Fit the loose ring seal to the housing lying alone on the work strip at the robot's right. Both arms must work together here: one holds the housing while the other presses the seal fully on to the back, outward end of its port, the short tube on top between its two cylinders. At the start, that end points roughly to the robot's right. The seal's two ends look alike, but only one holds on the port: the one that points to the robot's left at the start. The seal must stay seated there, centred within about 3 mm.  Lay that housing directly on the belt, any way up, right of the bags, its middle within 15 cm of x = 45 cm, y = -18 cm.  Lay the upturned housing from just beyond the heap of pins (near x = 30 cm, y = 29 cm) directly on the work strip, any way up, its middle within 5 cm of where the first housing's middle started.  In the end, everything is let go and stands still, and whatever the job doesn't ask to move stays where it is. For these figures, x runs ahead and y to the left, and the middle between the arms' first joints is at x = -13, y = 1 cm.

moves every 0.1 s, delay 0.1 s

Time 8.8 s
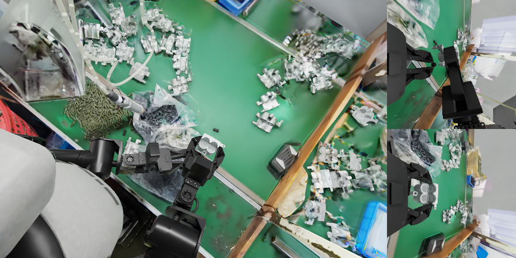C578 R516693280534557575590503456066e460645155 L510704267593535511519479404011e366657260

L500502499
hold
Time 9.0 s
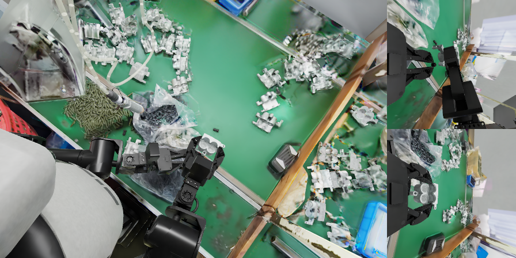C578 R516693280534557575590503456066e461645155 L510705267593535511519479404011e366657260

hold
hold
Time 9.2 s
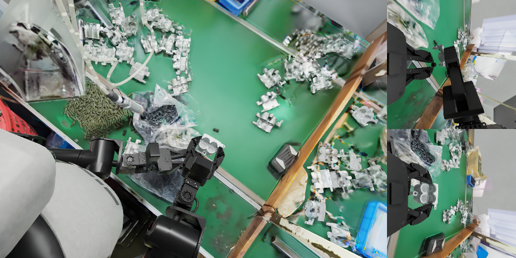C578 R516693280534557575590503456066e461645155 L510705267593535511519479404011e366657260

hold
hold
